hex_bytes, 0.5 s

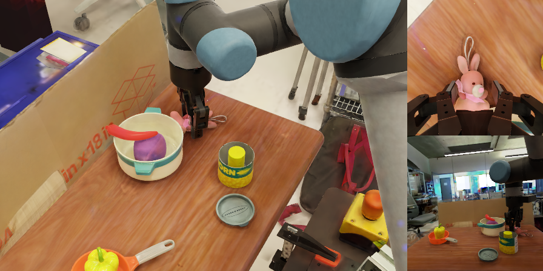R -22 704 727, 0 100 -1, 31 -1 -95, 51. Camera 730, 0 72 70, 100 0 0

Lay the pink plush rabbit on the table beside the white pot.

7FD80167E8098027FF000
